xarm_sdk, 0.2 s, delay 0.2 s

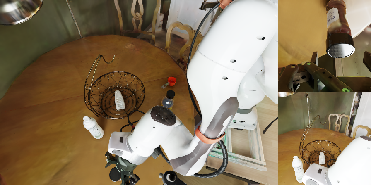R 460 478 127, 34 50 -80, -83 56 0, 82. Camera 363 465 732, 16 -52 -84, -95 -30 0
arm.set_servo_cartesian([460.4, 477.9, 127.2, -179.9, 36.8, -124.0])
arm.set_gripper_position(788)

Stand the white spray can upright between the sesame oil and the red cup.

arm.set_servo_cartesian([451.1, 400.6, 202.3, -181.3, 33.5, -138.0])
arm.set_gripper_position(820)
